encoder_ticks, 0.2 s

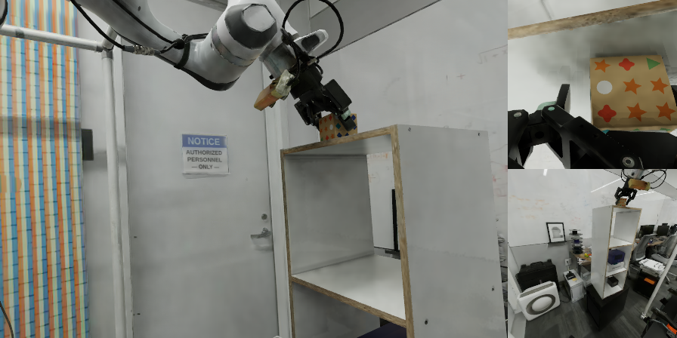R joints -5 -4 4 -106 -13 136 22, 677 -48 318, 54 -17 -82, 30 95 0, 88. Camera 158 -469 226, 57 82 4, 82 -56 -6
1987,2006,2089,845,1897,3600,2300,88

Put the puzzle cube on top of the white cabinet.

1984,1997,2089,839,1888,3613,2309,88
